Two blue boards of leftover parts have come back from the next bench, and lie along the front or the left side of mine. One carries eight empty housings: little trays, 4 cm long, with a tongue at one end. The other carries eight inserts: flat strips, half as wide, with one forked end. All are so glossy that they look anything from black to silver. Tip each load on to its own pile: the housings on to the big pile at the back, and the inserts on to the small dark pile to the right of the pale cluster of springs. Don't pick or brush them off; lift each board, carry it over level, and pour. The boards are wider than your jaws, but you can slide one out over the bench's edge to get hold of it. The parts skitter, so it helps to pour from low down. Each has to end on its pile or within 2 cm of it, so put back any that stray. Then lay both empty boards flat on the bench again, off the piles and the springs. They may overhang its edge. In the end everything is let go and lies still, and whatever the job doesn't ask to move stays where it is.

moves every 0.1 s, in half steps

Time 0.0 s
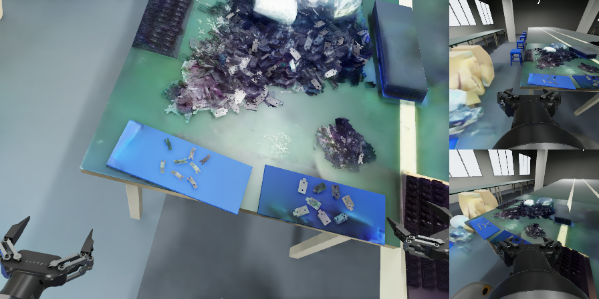C564 R624669306472557577594500534103e635624157 L459670293513557581599501483104e488638151

R478506508500496502500
R454510516498492502500
R441512522497490504500
R433512525497490504500e548510537
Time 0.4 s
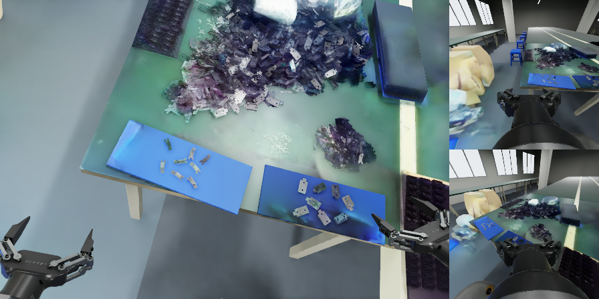C564 R615672309467558575592502539103e640627162 L459670293513557581599501483103e488638151

R437512523497490504500e554506540
R433512521497488504500
R433514523497488504500
R433516525497488504500
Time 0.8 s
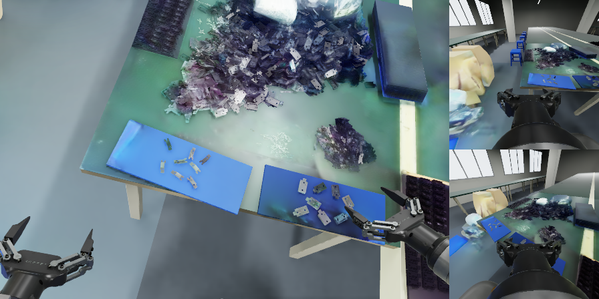C564 R601674314460558571589505546103e648631171 L459670293513557581599501483103e488638151

R461510515498494502500e542504540
R461508515498494502500e547498545
R444516519496490501500
R433516525495488503500
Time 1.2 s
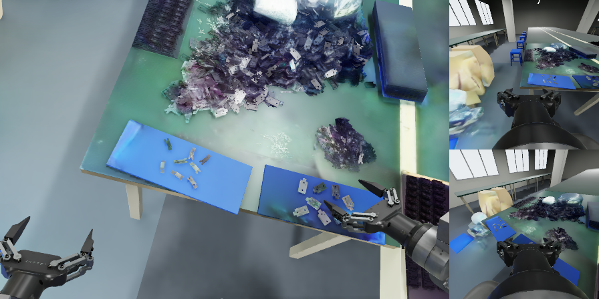C564 R591677317455560567586508551103e655634181 L459670293513557581599501483103e488638151

R460508517498492502500e532506548
R460508517498494502500e539500554
R446516519496490501500
R433516523498488502500
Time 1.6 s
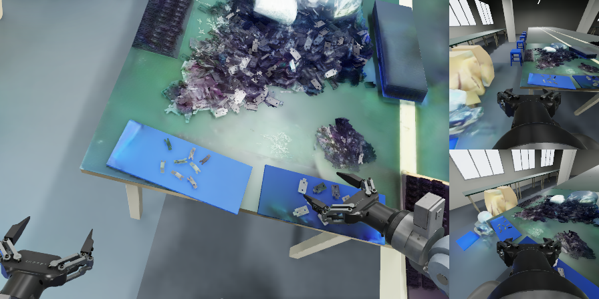C564 R580679321450560562582510556103e660637193 L459670293513557581599501483103e488638151

R462510518500494502500
R461510515498494502500e526500559
R444516520496492501500e528504580
R435516525496488501500
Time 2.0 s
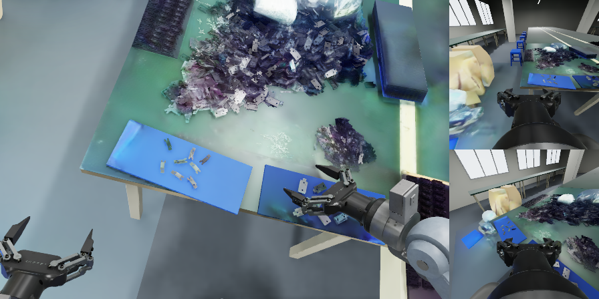C564 R571681324447561559579512560103e662640204 L459670293513557581599501483103e488638151

R461512515498492502500
R462510518498494502500e510504559
R444516520496492501500e512502583
R436514527496488499500
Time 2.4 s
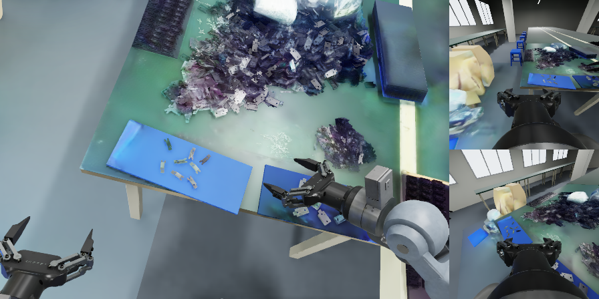C564 R561684328442561554576515564103e663642218 L459670293513557581599501483103e488638151

R462510518498492500500
R464510520498494500500
R446516521496492501500e491504572
R434514527496490501500
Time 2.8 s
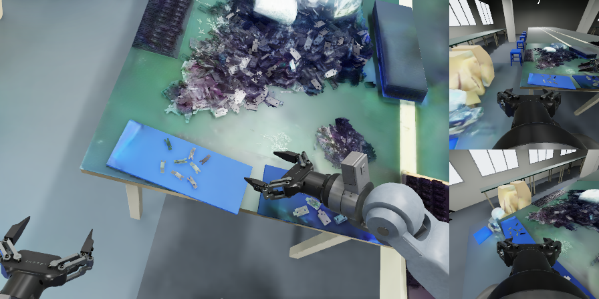C564 R548687332438563548570517569103e661644233 L459670293513557581599501483103e488638151

R462512518498494500500
R462510518498494500500
R446516521496492501500e478502565
R434514527496490501500
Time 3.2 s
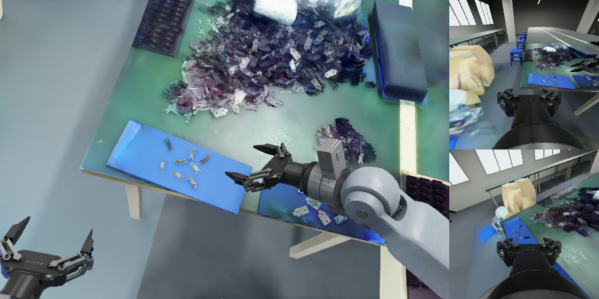C564 R540689335435563543567519572103e658645244 L459670293513557581599501483103e488638151

R462512520498494500500
R460512517498494500500
R446516521496490501500e474492566
R433514525496490501500e466490577
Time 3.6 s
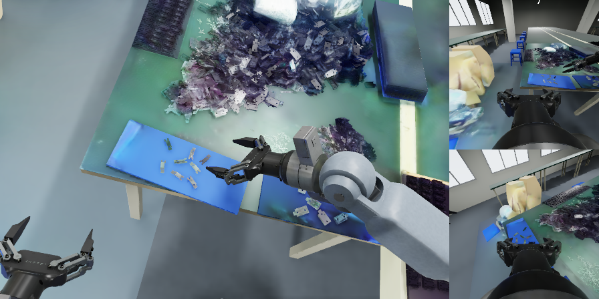C564 R527692339432564537562522576103e651645257 L459670293513557581599501483103e488638151

R466512522
R460514517498494500500
R446520521496492499500e463490558
R435518525496490501500e457484572
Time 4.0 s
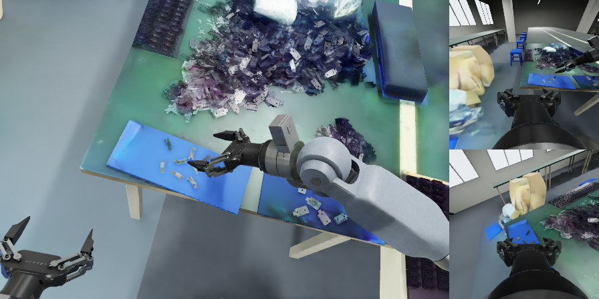C564 R517694342430564532557524579103e645644267 L459670293513557581599501483103e488638151

R466512522498494500500
R472524519
R461534515498498500500e468488541
R457534513496496499500e469480547
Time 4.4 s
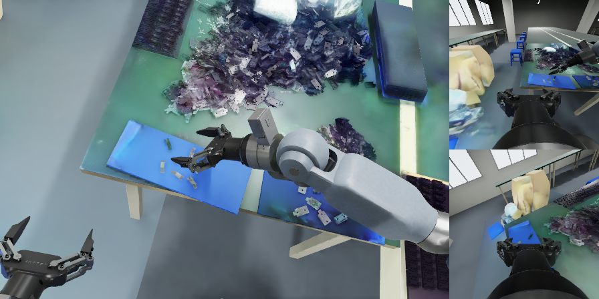C564 R508699345429564528555525580103e639642275 L459670293513557581599501483103e488638151

R474526520
R484516511
R485518503e490484523
R486516508e491480527
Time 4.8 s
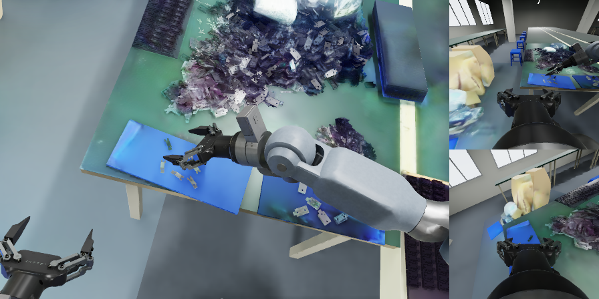C564 R505703347429565528555526580103e635640280 L459670293513557581599501483103e488638151

R488516508
R491512506
R491512505
R491510505e494482521
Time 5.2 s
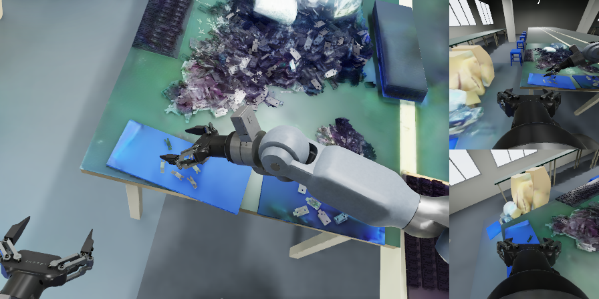C564 R502705348429565528555525580103e633639283 L459670293513557581599501483103e488638151

R489510502e495478526
R495510507
R497508506
R496502501
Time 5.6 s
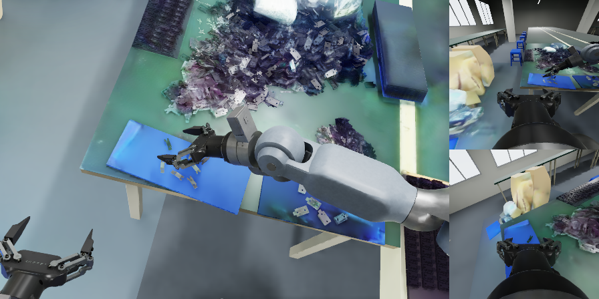C564 R501707349430565528555525580103e632637285 L459670293513557581599501483103e488638151

hold
hold
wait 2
R498510498
R499520496500498500500
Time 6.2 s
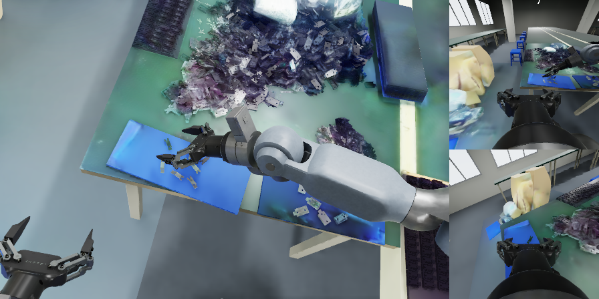C564 R501708349429565528555525580103e631637286 L459670293513557581599501483103e488638151

R499522492
R499520492
R496510489e501492508
R496506487e503490509
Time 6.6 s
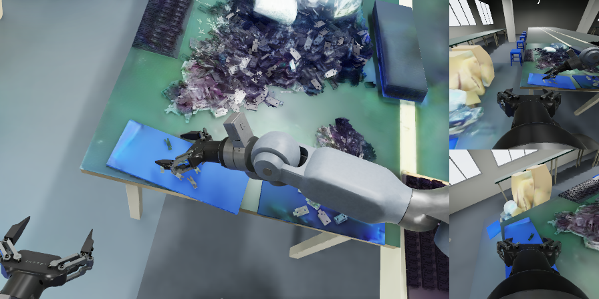C564 R500711347429565527554525580103e631637286 L459670293513557581599501483103e488638151

R495500485
R494498477
R491500468
R490504464
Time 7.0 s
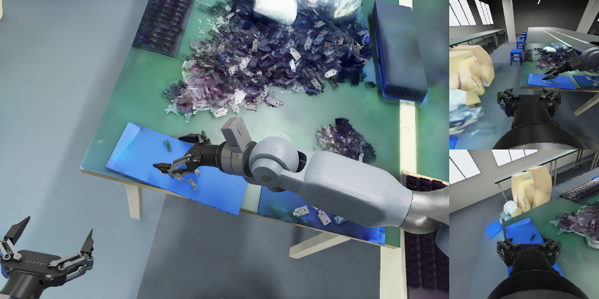C564 R499710345430565529555524580103e631637286 L459670293513557581599501483103e488638151

R489504461
R489506459e504498501
R490506456e504496501
R490508456
